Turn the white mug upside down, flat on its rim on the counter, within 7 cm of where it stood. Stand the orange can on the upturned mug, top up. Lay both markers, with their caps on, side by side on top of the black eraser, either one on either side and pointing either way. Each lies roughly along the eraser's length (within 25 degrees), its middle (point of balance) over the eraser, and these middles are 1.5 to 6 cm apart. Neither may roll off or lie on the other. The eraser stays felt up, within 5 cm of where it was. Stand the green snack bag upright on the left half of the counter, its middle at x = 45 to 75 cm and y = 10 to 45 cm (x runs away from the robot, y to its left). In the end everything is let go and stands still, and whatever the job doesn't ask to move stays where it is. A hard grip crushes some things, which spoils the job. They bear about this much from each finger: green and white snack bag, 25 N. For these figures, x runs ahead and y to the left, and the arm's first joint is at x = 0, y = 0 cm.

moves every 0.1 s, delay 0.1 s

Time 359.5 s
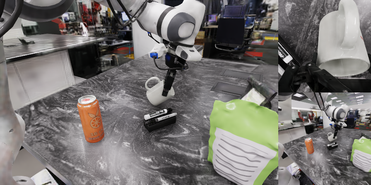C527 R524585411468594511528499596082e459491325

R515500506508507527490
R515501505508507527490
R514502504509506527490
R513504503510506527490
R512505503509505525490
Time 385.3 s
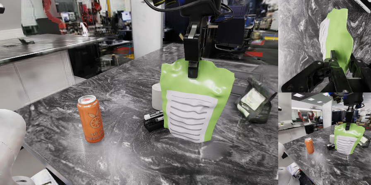C527 R528537345500600498544501590022e415479304

R455497532502485500500
R457498533502485501500
R458499534501485501500
R460499535501485501500
R462500535501485501500
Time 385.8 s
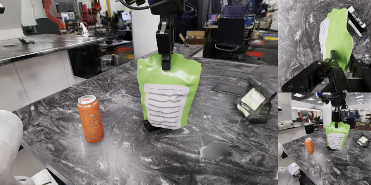C527 R514536357500600499528501596022e407480302

R463500535502485501500
R463500535502485501500
R463499535502485501500
R463499535501485501500
R463499535501485501500
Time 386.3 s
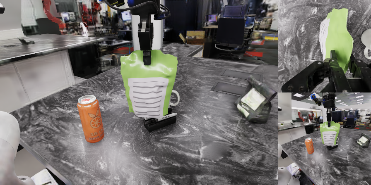C527 R502536371501600499512501599022e404480301

R464500536501485501500
R464500536501485501500
R466501537501485501500
R469502538501485501500
R472503541501485501500
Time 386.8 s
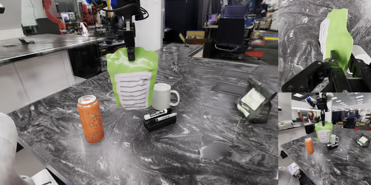C527 R490537384501600498495502600022e404481300

R476504544502485501500
R481505548502485501500
R484506551502485501500
R487508553502485501500
R489509554503485502500
